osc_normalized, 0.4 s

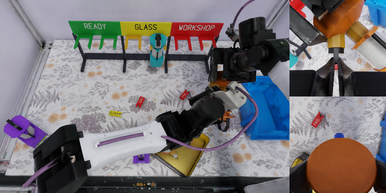R 378 -263 211, 53 2 -85, 0 -100 -2, 87. L 319 -202 208, 79 -57 -22, -61 -68 -41, 7. Camera 14 7 708, 50 0 -87, 1 -100 1

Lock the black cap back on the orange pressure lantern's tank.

[0.000, 0.002, 0.001, -0.003, 0.003, -0.001, 0.05, 0.000, 0.000, 0.000, 0.007, -0.004, -0.003, 1.00]
